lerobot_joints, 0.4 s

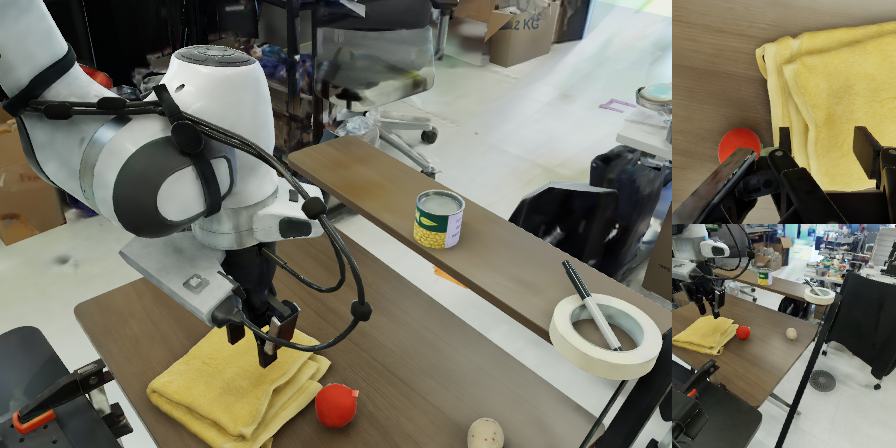R joints 3 24 3 -136 -4 161 0, 501 56 116, 1 0 -100, -16 99 0, 50. Camera 252 -408 638, 52 64 -56, 78 -63 0
{"j1.pos": 2.9, "j2.pos": 23.8, "j3.pos": 2.6, "j4.pos": -136.0, "j5.pos": -4.4, "j6.pos": 161.1, "j7.pos": 0.1, "grip.pos": 56}

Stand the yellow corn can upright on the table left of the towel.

{"j1.pos": 2.0, "j2.pos": 26.0, "j3.pos": 3.2, "j4.pos": -125.4, "j5.pos": -3.9, "j6.pos": 154.2, "j7.pos": -3.4, "grip.pos": 55}
